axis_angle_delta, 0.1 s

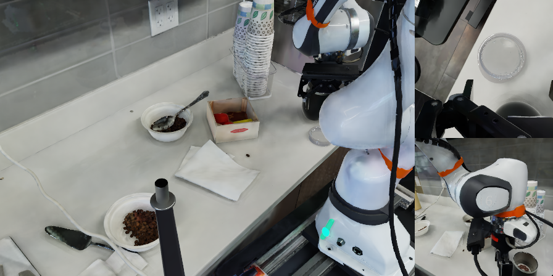R 269 -244 91, -16 1 -99, 83 55 -13, 84. Camera -197 602 745, 58 -50 -65, -64 -77 2

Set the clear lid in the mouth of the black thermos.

position: -1.2 1.2 -3.8; rotation: -0.04 0.18 -0.98 14.4
